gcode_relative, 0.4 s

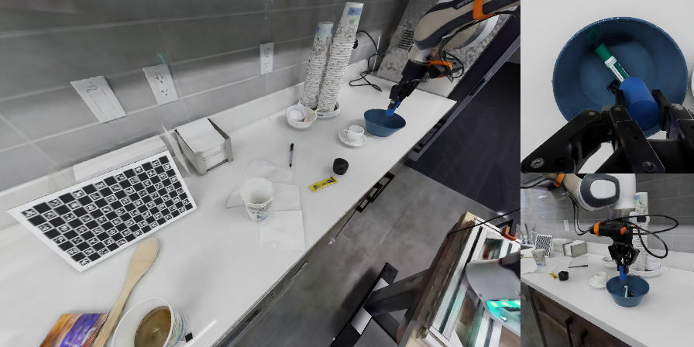R 532 -345 139, 0 0 -100, 19 98 0, 30. Camera 321 555 495, 52 -43 -74, -62 -78 1

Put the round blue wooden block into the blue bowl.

G91 G1 X0.4 Y-31.7 Z-43.3 A0.0 B0.0 C0.0 S0.2
